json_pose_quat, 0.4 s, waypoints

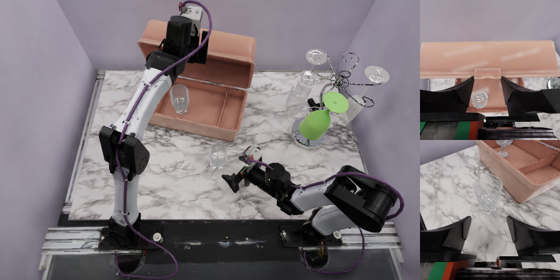R 229 -49 76, 65 72 -23, 74 -67 0, 90. L 548 90 329, 89 -24 -38, -26 -97 0, 69. Camera -164 56 955, 50 -2 -87, -2 -100 2
{"right": {"position": [0.229, -0.049, 0.076], "rotation": [0.251, -0.718, -0.317, -0.567], "gripper": 0.090}, "left": {"position": [0.548, 0.090, 0.329], "rotation": [0.071, 0.824, -0.107, 0.552], "gripper": 0.069}}

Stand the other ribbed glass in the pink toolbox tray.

{"right": {"position": [0.262, -0.008, 0.079], "rotation": [0.255, -0.710, -0.312, -0.577], "gripper": 0.091}, "left": {"rotation": [0.072, 0.824, -0.107, 0.552], "gripper": 0.028}}
